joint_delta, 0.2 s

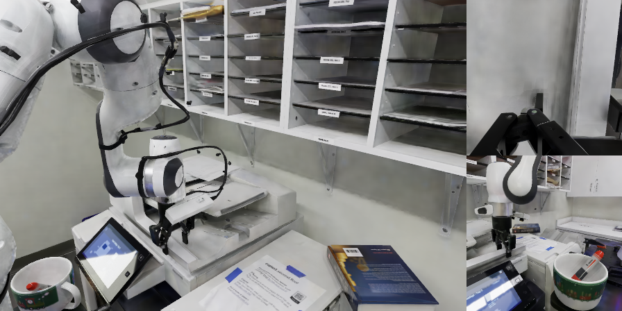R joints 9 30 11 -131 -20 162 -49, 483 204 38, 3 1 -100, -100 8 -3, 66. Camera 7 -466 595, 70 64 -32, 67 -74 -1

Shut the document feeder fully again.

R499523503504501496500499
